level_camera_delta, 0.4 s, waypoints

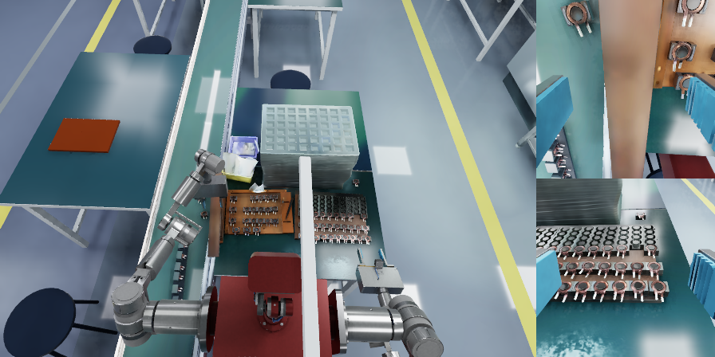R 412 1169 386, 0 34 94, 100 4 -2, 74. L -222 1179 597, 1 99 -14, 100 0 7, 67. Camera 1342, 1 85 53, 100 -1 0

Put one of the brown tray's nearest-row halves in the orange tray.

R462526540495503545500 L500500500500500500498
